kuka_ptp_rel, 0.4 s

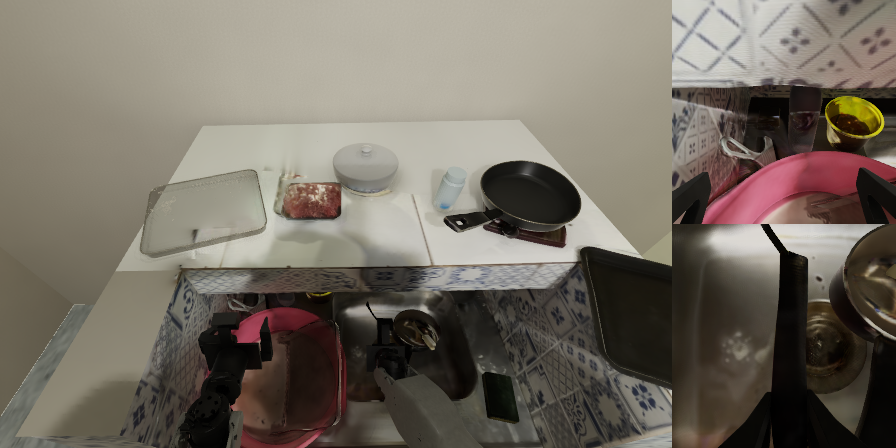R joints 2 -10 29 82 -37 -34 -36, 500 -75 130, 54 -2 -84, -3 -100 1, 21. L joints -30 3 4 -125 4 26 0, 453 256 415, 93 2 -35, 2 -100 0, 89. Torso joints -100. Base. Camera 159 60 1032, 69 0 -72, 0 -100 0

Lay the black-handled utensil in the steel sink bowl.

R: PTP_REL {A1 -4.31, A2 2.71, A3 2.89, A4 -9.71, A5 1.39, A6 3.79, A7 3.16}
R: GRIP(0.0)
